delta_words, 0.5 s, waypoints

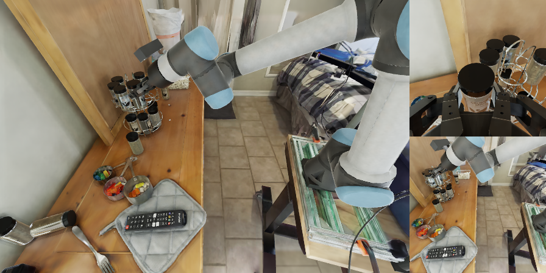R -222 280 500, -78 58 24, 30 0 95, 41. Camera 532, 1 70 72, 100 -1 0

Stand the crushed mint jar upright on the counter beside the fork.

R left 56 down 33 near 189 cw 1 close 40
